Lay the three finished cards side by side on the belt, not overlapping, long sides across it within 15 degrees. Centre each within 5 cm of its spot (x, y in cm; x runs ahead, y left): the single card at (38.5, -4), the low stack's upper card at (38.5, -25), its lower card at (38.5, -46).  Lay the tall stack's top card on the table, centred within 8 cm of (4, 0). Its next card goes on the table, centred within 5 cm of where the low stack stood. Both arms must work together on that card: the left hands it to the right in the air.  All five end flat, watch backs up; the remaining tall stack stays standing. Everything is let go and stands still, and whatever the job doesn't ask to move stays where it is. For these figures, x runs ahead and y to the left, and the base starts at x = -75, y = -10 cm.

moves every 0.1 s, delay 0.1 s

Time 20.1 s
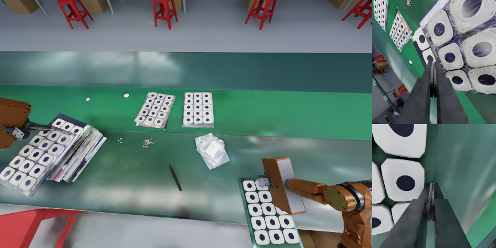C560 R570651276495596529486470594000e595625182 L369609308541583537439556443000e319608224 E500540

R500483487508500501500 L483501453515499484500
R500491472514500503500 L482501451515500485500
R501497461521499505500 L482501451515500485500
R502499453522499505500 L482503450514499485500e500525406
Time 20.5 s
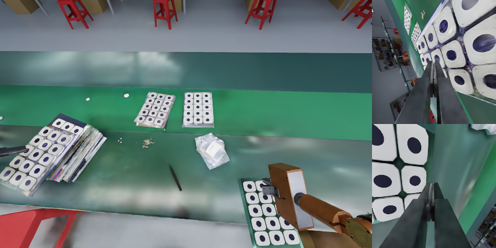C560 R568644268491585551486448584000e598626162 L359607288559559555456581460000e311624189 E500540

R502499451522499505500 L483502450513499485500e507518405
R502500449522499505500e510471374 L480508453514500484540
R503501447522499505500e507453377 L477512457515500483540
R503502446520499505500 L476516464514499483523
